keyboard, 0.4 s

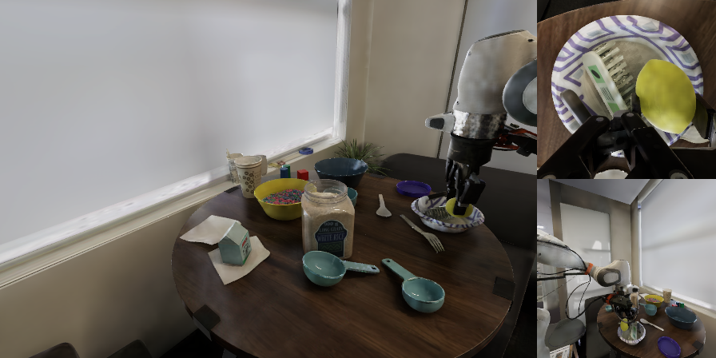R 404 324 545, 1 100 6, -25 6 -97, 47. Camera 393, -3 38 92, 100 8 0

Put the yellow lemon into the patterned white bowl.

> f3 x40
